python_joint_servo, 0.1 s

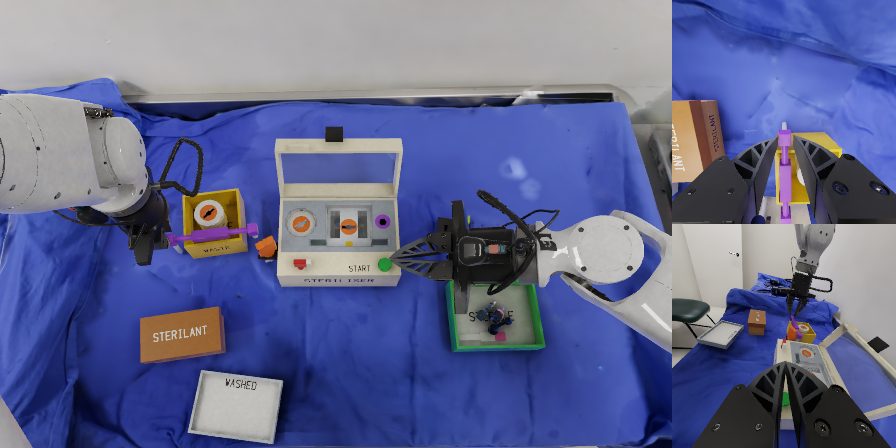R joints -53 -15 24 -113 40 -12 39, 327 -71 165, 11 92 -38, 98 -3 22, 0. L joints -39 -71 90 -99 103 -6 30, 397 292 87, 0 0 -100, 99 13 0, 29. Camera 115 21 825, 37 0 -93, -1 -100 0
right.servo_j([-0.924, -0.255, 0.413, -1.972, 0.703, -0.202, 0.673])
right.gripper.move(0.000)
left.servo_j([-0.687, -1.244, 1.579, -1.723, 1.789, -0.099, 0.516])
left.gripper.move(0.029)

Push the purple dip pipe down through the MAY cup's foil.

left.servo_j([-0.647, -1.243, 1.570, -1.705, 1.786, -0.097, 0.499])
left.gripper.move(0.028)
